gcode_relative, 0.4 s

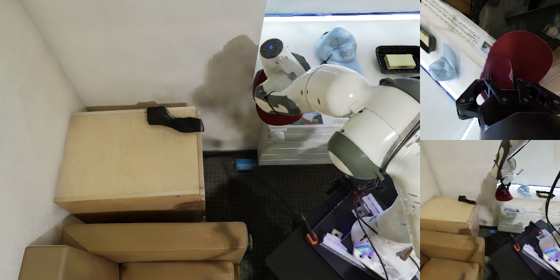R 577 -156 164, -3 -40 -92, 11 91 -40, 58. Camera 189 547 1196, 35 -29 -89, -64 -77 0

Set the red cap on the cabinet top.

G91 G1 X-2.3 Y47.6 Z-3.8 A0.4 B0.0 C5.9 S18.9
